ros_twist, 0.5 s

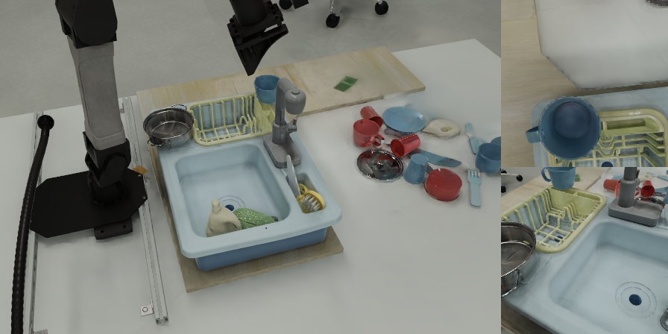R 312 89 204, 33 -2 -94, -10 -99 -1, 36. Camera 81 -704 701, 21 70 -68, 96 -29 0

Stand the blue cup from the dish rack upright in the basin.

twist: {linear: {x: 0.047, y: -0.020, z: -0.060}, angular: {x: 0.11, y: 0.02, z: -0.05}}
gripper: {position: 0.036}
